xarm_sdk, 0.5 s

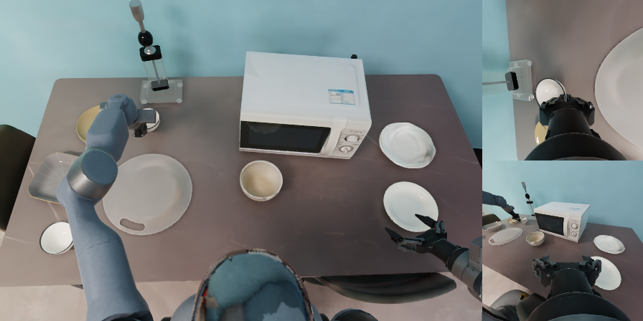R 294 -454 254, 73 31 -60, 37 -93 -4, 103. L 757 365 36, 37 1 -93, -93 0 -37, 7. Camera 15 19 1121, 48 -3 -87, -2 -100 2
right.set_servo_cartesian([294.4, -453.8, 254.1, -176.5, -52.8, 18.8])
right.set_gripper_position(850)
left.set_servo_cartesian([756.9, 364.8, 35.9, -158.1, 0.3, -89.8])
left.set_gripper_position(57)

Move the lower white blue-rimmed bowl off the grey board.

left.set_servo_cartesian([755.6, 364.9, 27.4, -158.2, 0.1, -89.8])
left.set_gripper_position(0)
